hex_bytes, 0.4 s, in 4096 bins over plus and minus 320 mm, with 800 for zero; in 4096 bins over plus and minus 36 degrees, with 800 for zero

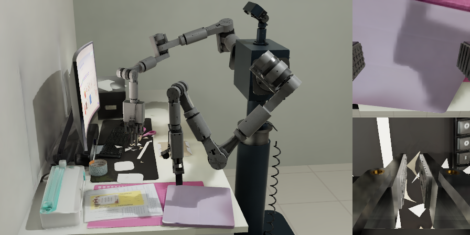R -199 788 1825, -2 100 0, -98 -2 21, 13. L 5 728 1348, 4 100 1, -12 0 99, 81. Camera 851, 0 34 94, 100 0 0

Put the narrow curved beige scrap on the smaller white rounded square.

A777E48A470AA96B5ED63800800800800800800000
